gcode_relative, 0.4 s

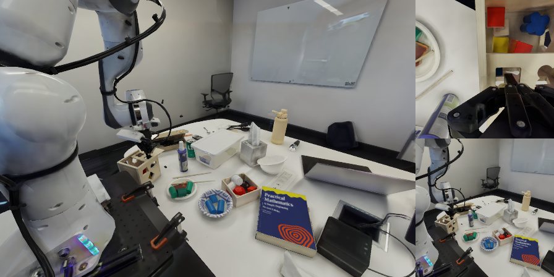R 332 345 133, 0 0 -100, -35 94 0, 0. Camera 52 -395 592, 63 64 -44, 71 -71 -2

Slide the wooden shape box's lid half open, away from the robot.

G91 G1 X-3.1 Y-0.7 Z58.9 A-0.1 B0.1 C-0.2 S40.0
